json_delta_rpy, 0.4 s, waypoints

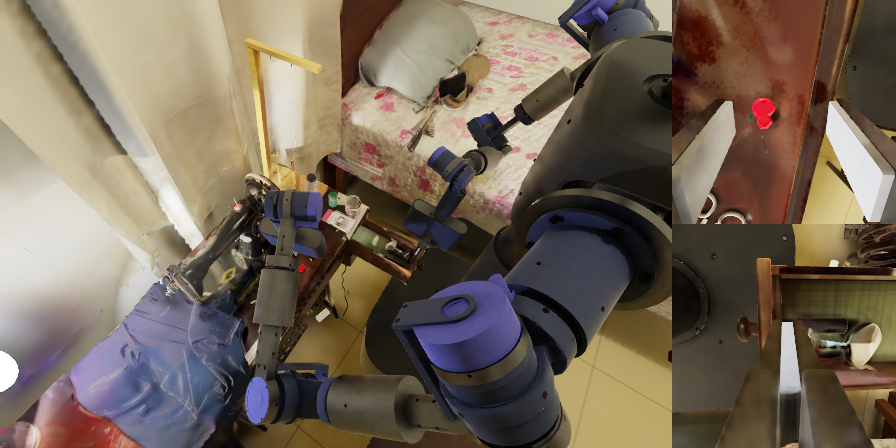R 180 1 162, 10 17 -98, 99 0 10, 0. L 439 228 237, 0 -21 -98, -98 -21 5, 46. Camera 124 574 1071, 29 -48 -83, -85 -53 1

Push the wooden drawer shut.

{"right": {"position": {"x": -36.6, "y": 3.3, "z": -58.7}, "rotation": {"roll": -0.4, "pitch": -0.8, "yaw": -0.1}}, "left": {"rotation": {"roll": 0.0, "pitch": 0.1, "yaw": 0.1}, "grip": 0.52}}
